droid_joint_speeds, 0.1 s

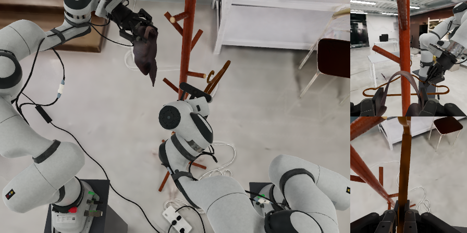R joints -23 -56 86 -144 30 135 67, 319 -67 1272, 50 -29 -81, -49 -87 0, 11. L joints -136 -69 104 -85 -14 95 101, 550 113 1427, -55 -82 -15, -83 56 -2, 62. Camera -234 25 2353, 43 -1 -90, 2 -100 2

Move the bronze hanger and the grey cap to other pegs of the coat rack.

[-0.13, -0.01, 0.11, 0.10, 0.01, 0.01, 0.01, 1.00, 0.00, 0.08, -0.19, 0.11, -0.04, -0.07, -0.20, 0.74]
